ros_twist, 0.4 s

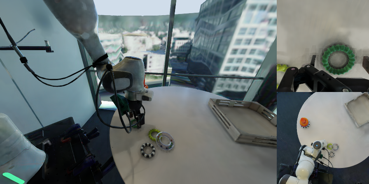R 460 -98 11, -1 0 -100, 16 99 0, 87. Camera 212 -430 424, 56 68 -47, 77 -64 -1

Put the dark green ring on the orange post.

twist: {linear: {x: -0.001, y: 0.000, z: 0.000}, angular: {x: 0.00, y: 0.00, z: 0.00}}
gripper: {position: 0.087}
